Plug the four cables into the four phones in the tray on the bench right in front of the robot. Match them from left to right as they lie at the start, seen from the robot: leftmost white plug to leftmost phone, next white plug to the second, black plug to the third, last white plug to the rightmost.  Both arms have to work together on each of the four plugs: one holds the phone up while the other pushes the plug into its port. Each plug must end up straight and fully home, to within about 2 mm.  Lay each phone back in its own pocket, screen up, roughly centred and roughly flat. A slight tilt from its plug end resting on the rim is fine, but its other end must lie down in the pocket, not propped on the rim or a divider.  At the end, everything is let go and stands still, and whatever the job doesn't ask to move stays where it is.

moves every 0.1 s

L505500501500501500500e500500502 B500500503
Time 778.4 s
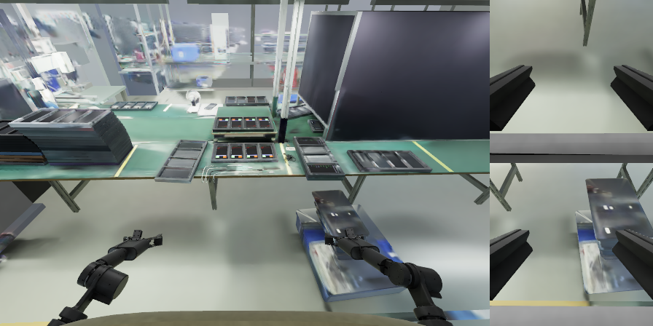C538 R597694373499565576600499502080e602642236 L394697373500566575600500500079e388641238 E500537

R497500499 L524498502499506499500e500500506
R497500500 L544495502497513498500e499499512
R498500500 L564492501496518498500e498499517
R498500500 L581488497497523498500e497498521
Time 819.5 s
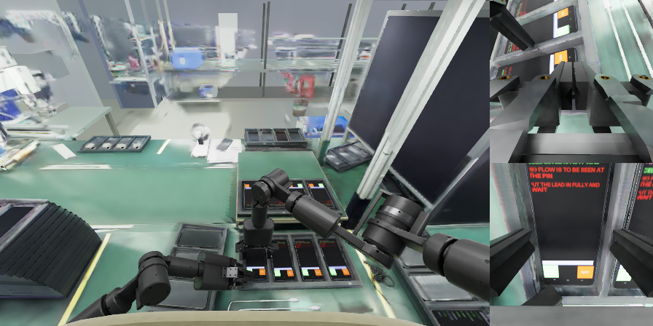C537 R509684342501600500600499502076e565594301 L504680324572567519496531405003e394639258 E500537

R499502501 L501504497
R498503501 L500502499
R498504501
R498503502
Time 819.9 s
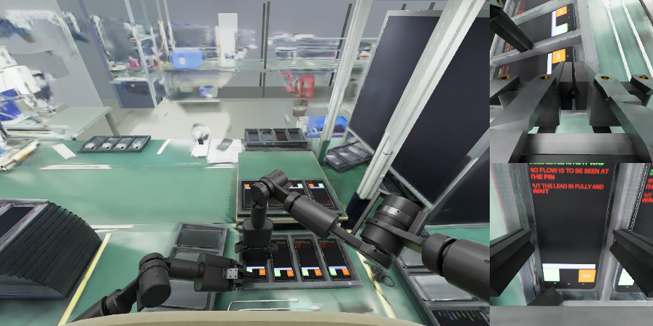C537 R508685343501600500600499503076e564593301 L504681323572567519496531405003e394639257 E500537

R499502501 L500501500
L500503500
R500501500 L499504500
R500501500 L499504500
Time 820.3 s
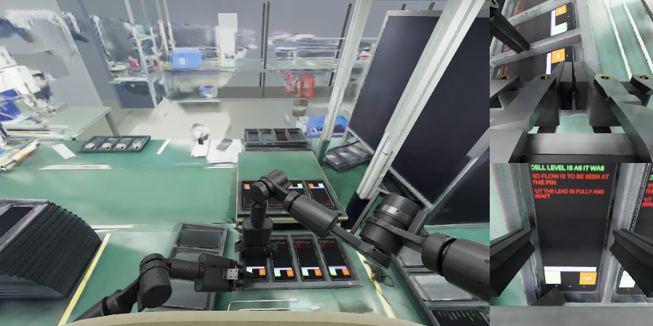C537 R508685343500600500600500502076e563593301 L504682323572567519496532405003e394640257 E500537

R500501500 L499503500
R500502500 L499503500
hold
hold
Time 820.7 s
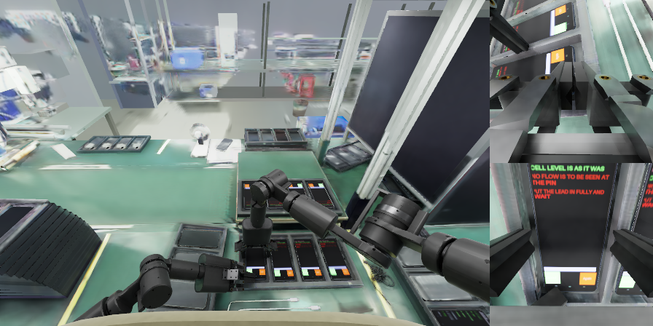C537 R508685343500600500600500502076e563593301 L505682323572566519496532405003e394640257 E500537

L500500501
L500500502
L500499503
L500500503
L500500502
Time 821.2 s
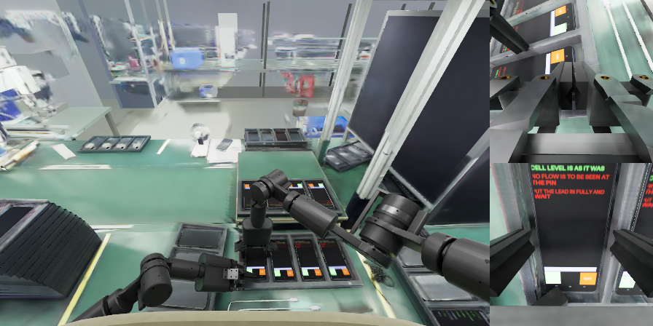C537 R508685343500600500600500502076e563593301 L505682323573566519496531405003e394639258 E500537

hold
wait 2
L499498499
L498496498
L498495497
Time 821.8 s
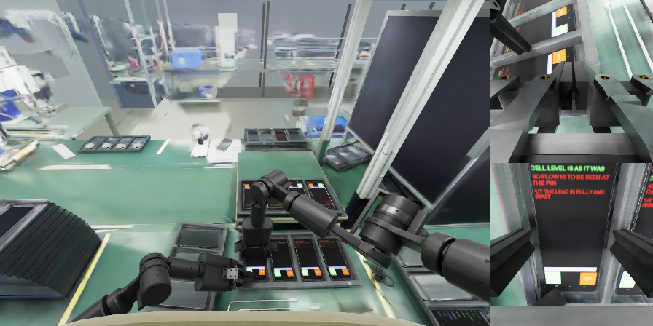C537 R508685344500600500600500502076e563593301 L504681324572566519496532405003e394639258 E500537

L498494497
L499497499
hold
hold
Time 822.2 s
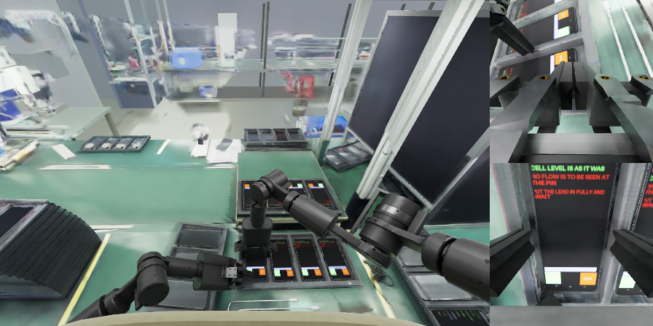C537 R508685344500600500600500502076e563593301 L504679324572566519496532405003e393639257 E500537

hold
R500501499501501500500 L502501500
R500501498 L504502500500500501500
R500501498 L503502500
R500501498
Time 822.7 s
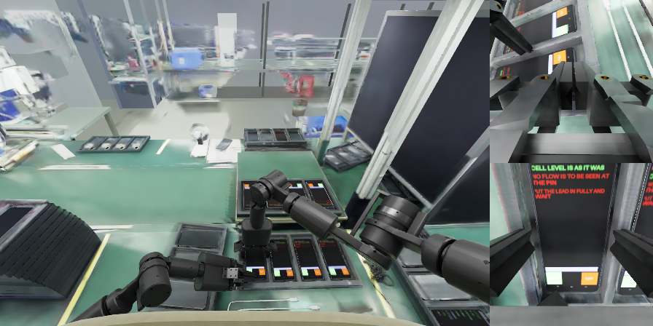C537 R508685343500600501600500501077e563594300 L504680323572567519496532405003e394639258 E500537

R500502497
R500502498 L500501500
R500501499 L500503500
R500502499 L499504500
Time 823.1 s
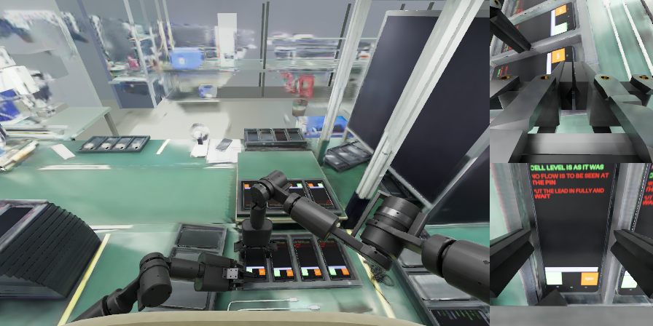C537 R508686343500600502600500501078e564594300 L504681323571567519496531405003e394639257 E500537

L499504500
L499504500
R500502499 L499504500e503501496
R501502499 L500503499e504501496
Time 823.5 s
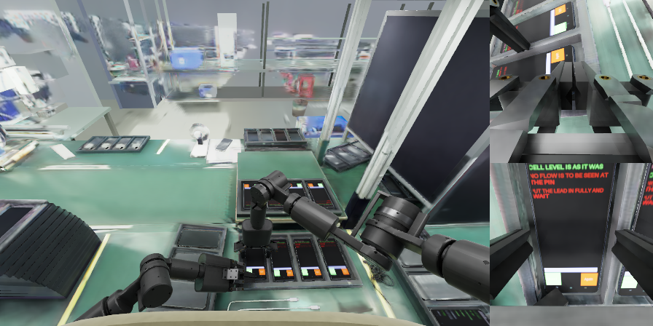C537 R508686343500600502600500501079e564594300 L504682323572567519496532405003e394640257 E500537

L500502499
hold
L500500501
L500500502
L500500503
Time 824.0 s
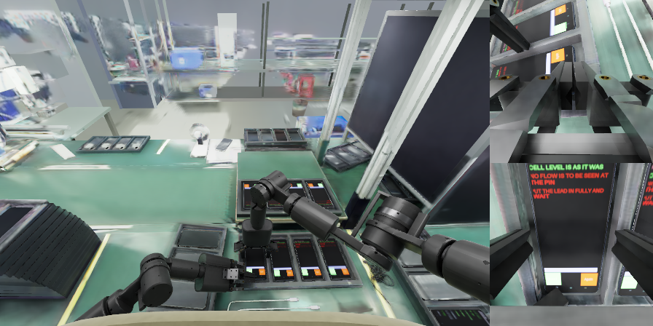C537 R508686343500600502600500501079e564594300 L504682323572567519496531405003e395640257 E500537

L500500503
L500500502
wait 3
L500500501
L500500502
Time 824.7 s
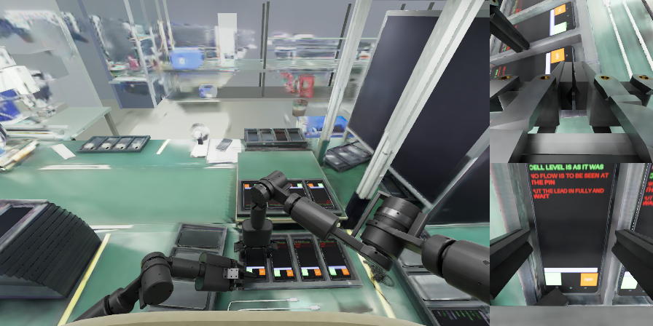C537 R508686343500600502600500501079e564594300 L505682323572567518495531405003e395639257 E500537

L500499502
L500499503
L501498502
L501496501
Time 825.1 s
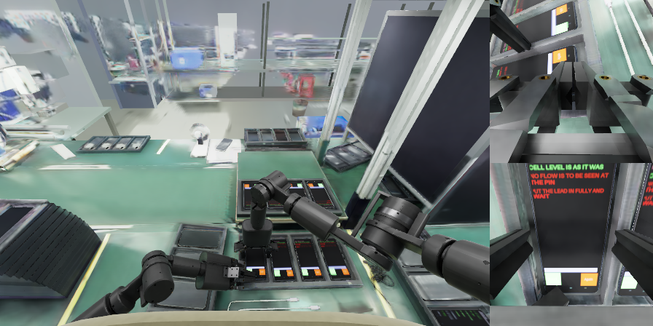C537 R508686343500600502600500501079e564594300 L505682324571568518495531405003e396639258 E500537

L500495501
L500495501
L500494501
L500495501
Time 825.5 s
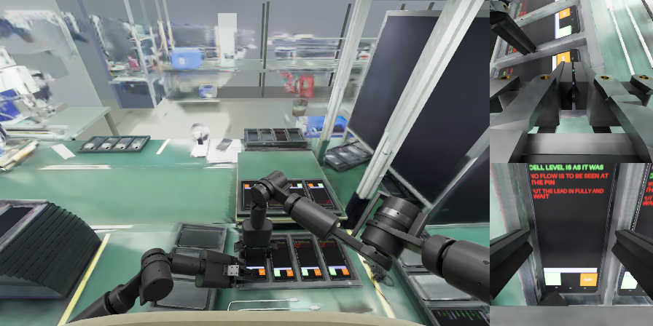C537 R508686343500600502600500501079e564594300 L505680325571567519495531405003e396639259 E500537

L500495501
L500494501
L500494501
L500495501
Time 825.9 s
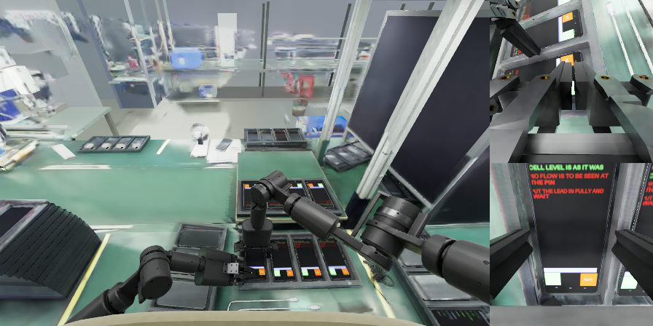C537 R508686343500600502600500501079e564594300 L504677325571567519496531405003e396639260 E500537

L500495501
L500494502
L500494502
L500494501
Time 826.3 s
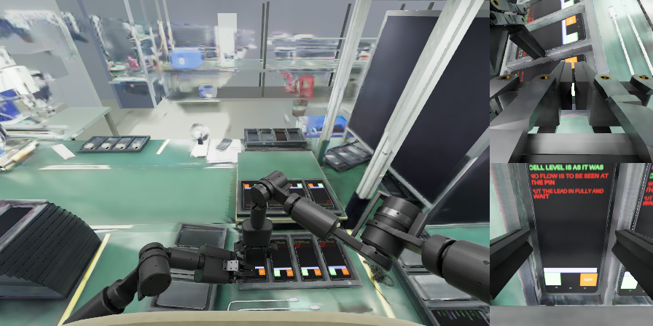C537 R508686343500600502600500501079e564594300 L504675326571567519496531405003e396638261 E500537

L500497500
hold
R500500499500500499486
R500500499500500499486
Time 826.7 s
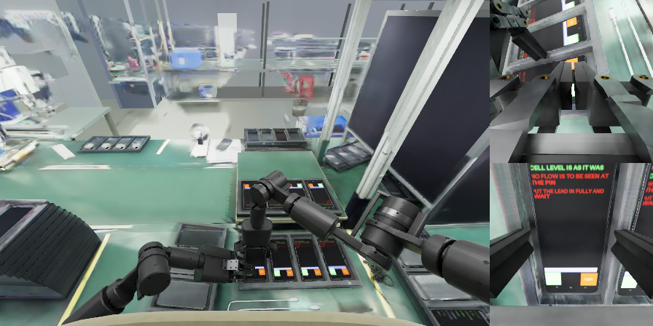C537 R507685343500600502600500501073e564594300 L504674326571567519496531405003e396638261 E500537

R501499499500500500487 L500500498
R502500497 L500500496
R502498499 L500500495
R501500498 L500500495
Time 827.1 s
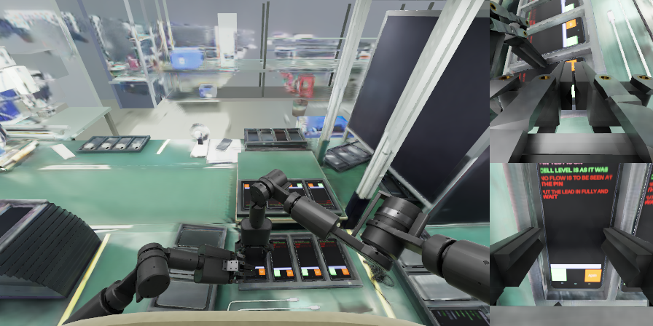C537 R506684343499600502600501501062e564595300 L505673325572567519496532405003e397639260 E500537

L500499496
R501499499 L500498497
R501495499503500500500 L498494495496499500515
R501492499507500500500 L496490494492499500515
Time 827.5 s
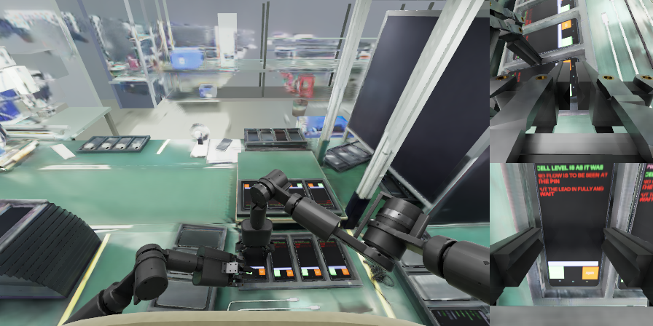C537 R507683343500600504600500500062e566595300 L504673323571568518496529404006e397639260 E500537

R501492499509500500500 L496488493491500500511
R501493499509500500500 L496487494492501500500
R501495499506499500500e510501502 L498491496494501500500
R501498500e505497503 L499496499
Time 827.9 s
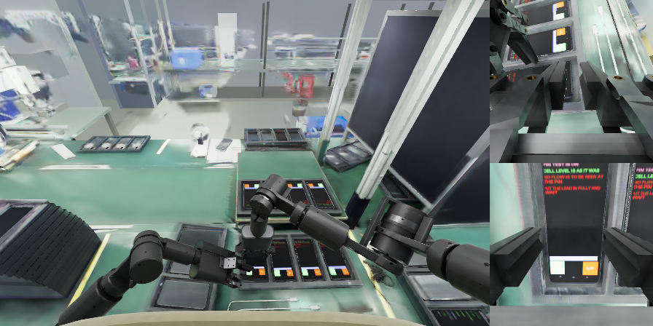C537 R507681341500599515600500501062e571600300 L503668320571569509496518402016e397637265 E500537

hold
hold
hold
R501500500500500499515 L500500500500500500491
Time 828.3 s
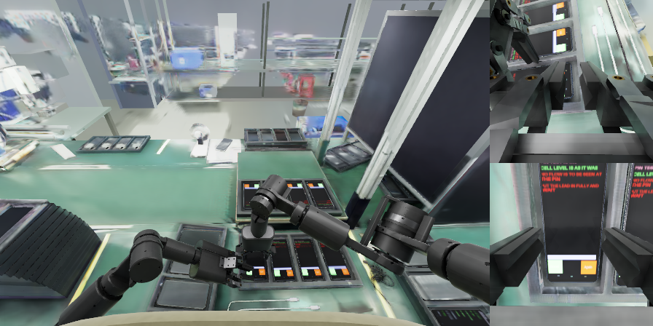C537 R508681341500599515600500501064e572599300 L503668320571569509496518402015e397637266 E500537

R501500500500500500515 L500500500500500500491
R500500500500500500513 L500500500500500500494
R499500499500500500505 L500500500500500500505
L500500500500500500506
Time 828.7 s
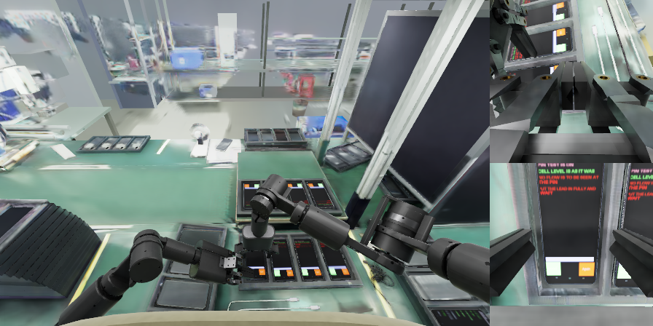C537 R508681341500599515600499501076e572599300 L503668320571569509496518402001e397637266 E500537

L500500500500500500506
L500500500500500500505
hold
hold
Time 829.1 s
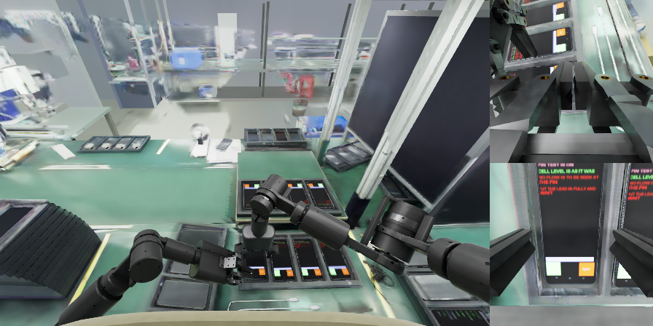C537 R508681341500599515600499501076e572599301 L503668320571569509496518402003e397637266 E500537

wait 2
R502500502497500499500e497496501
R505500502492500499500e491489503
R505499500488500500500e488485505
R502499497489500501500e489487503
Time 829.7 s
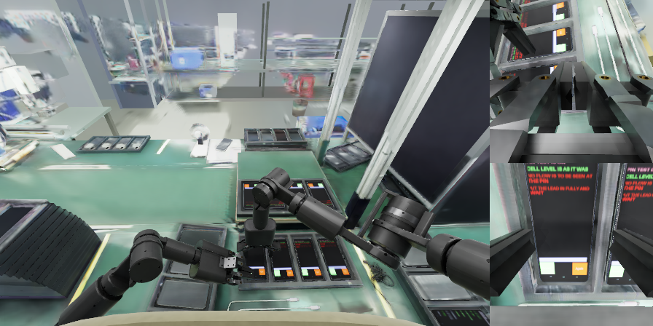C537 R510681342501600505600498502076e569596302 L503668320571569509496517402003e397637266 E500537

R500499498495500501500e495494501
hold
hold
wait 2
L500507501503499500500e497503493
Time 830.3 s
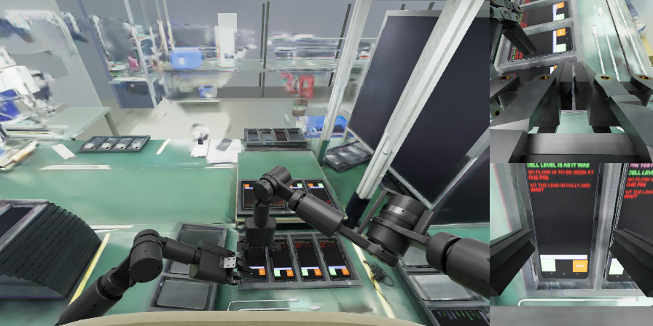C537 R510681342501600501600499502076e568594302 L503668321572569510496518402003e397637264 E500537

L500521502508499500500e491507480
L499531499511499500500e486509471
L499526497509499500500e488507475
L500512497504500500500e494503488
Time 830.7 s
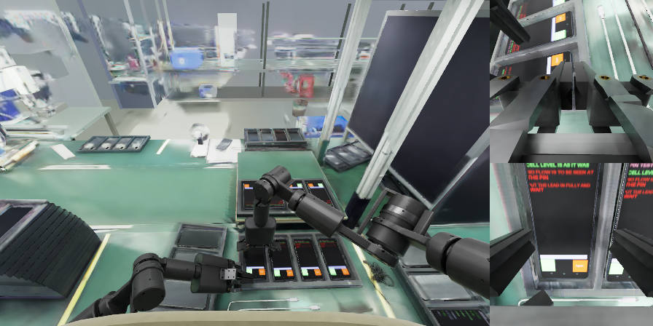C537 R510681342501600501600499502076e568594302 L503678321571567519498529404003e393640256 E500537

L500502499
hold
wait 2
L501499501e500499503
L503497503500502500500e500498508
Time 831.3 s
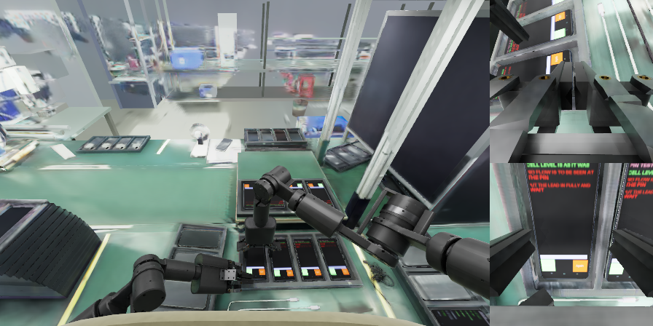C537 R510681342501600501600499502076e568594302 L503677321572567519497530405003e393640256 E500537

L504496504e501497510
L502497503e500498506
hold
hold
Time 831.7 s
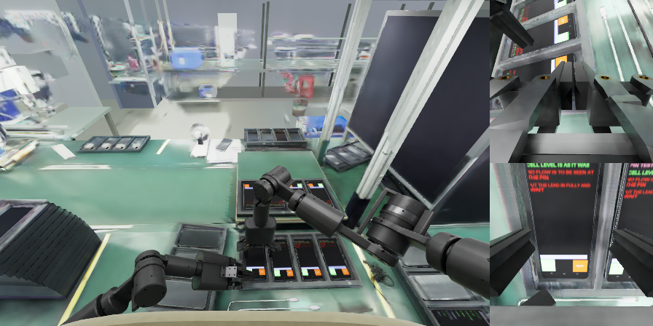C537 R510681342501600501600499502076e568594302 L504676322572567519496531405003e393639259 E500537

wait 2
L499501498e499501497
L498503495500499500500e497502493
L498503495e496502493
L499502497e498501496
hold
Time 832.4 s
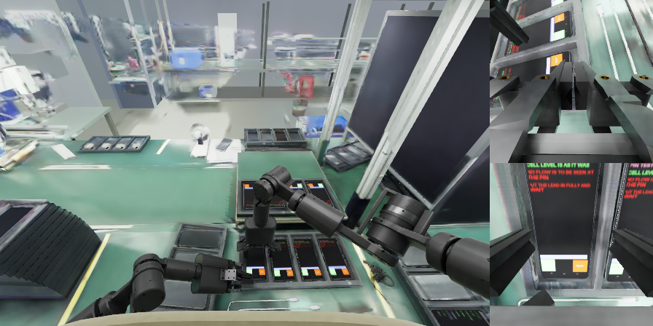C537 R510681342501600501600499502076e568594302 L503677321571567519497531405003e392639257 E500537

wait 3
R499501500 L501501502
R499502501 L501502503
R499502501 L501501503
R498503501 L501501503
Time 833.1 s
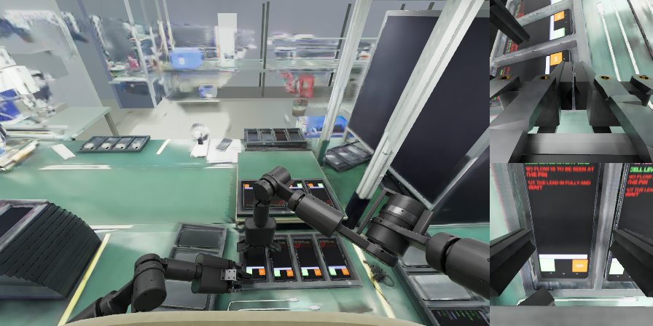C537 R510682341501600500600499502076e567594302 L503678321571568519497530405003e393639257 E500537

R498503501 L501501503e506501497
R498503500 L502501504e507501497
R499503501 L502502503
R498502501 L501502503
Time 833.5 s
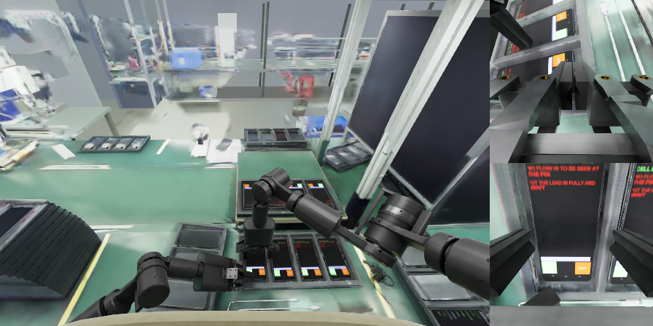C537 R509683341501600500600499502076e566594301 L504679322571567519496530405003e394639257 E500537

R498502501 L501501503
R499503501 L501501503
L501500502
hold
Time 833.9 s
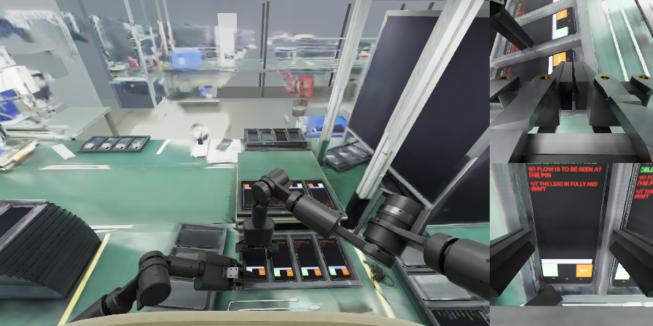C537 R509684342501600500600499502076e565594301 L504679323571568519496530405003e395639258 E500537

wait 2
R498502500 L500503500
R498503501 L499505501501500500500
R498503501 L499504501
R498503501 L499502500
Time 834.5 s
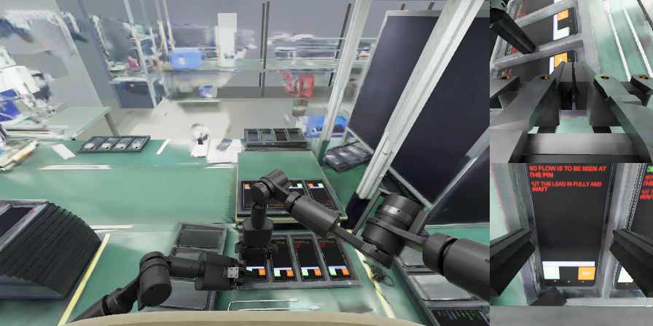C537 R508685342501600500600499502076e564593301 L505680323572567519496531405003e395639258 E500537

R498504501
R498503501
R498502501
L500502500
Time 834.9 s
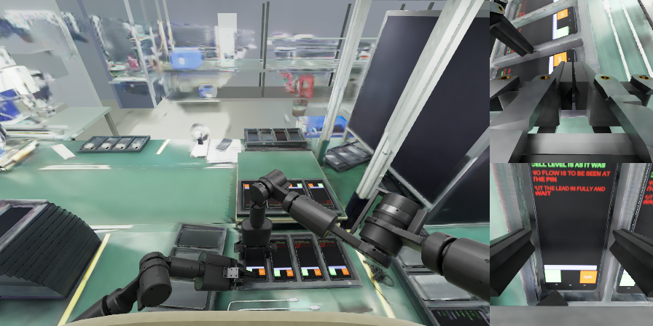C537 R508685343501600500600499503076e563592301 L505680323572567519496531405003e395639258 E500537

R500501500 L500503500
R500502500 L500503500
L500504500
R500501500 L500503500
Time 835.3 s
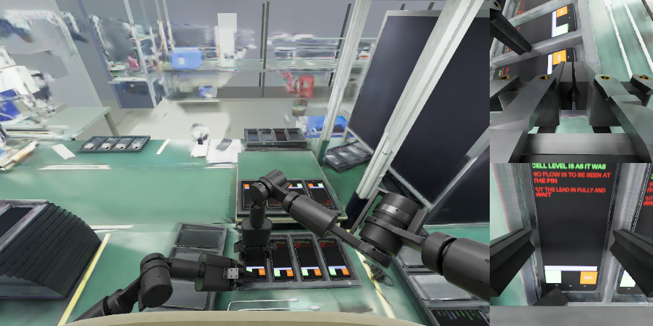C537 R508685343501600500600499503076e563592301 L505681324572567520496532405003e395639257 E500537

hold
hold
L500500501
L500499503
L500499503
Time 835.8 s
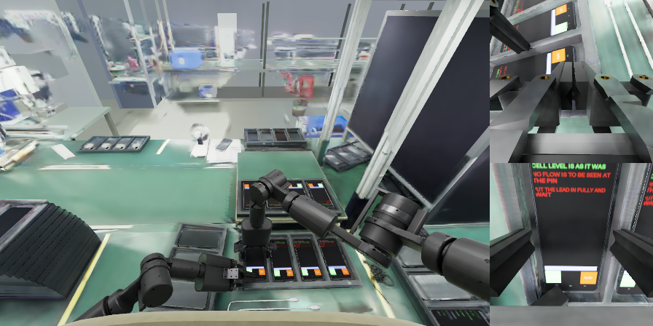C537 R508685343501600500600499503076e563592301 L504682324572567519496531405003e395639257 E500537

L500499503
L500499502
hold
hold
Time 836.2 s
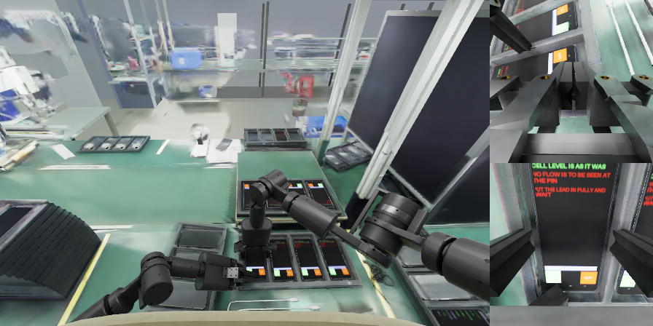C537 R508685343501600500600499503076e563592301 L504682324572567519496531405003e395639258 E500537

hold
L501500501
L501499502
L501498502
L501499502
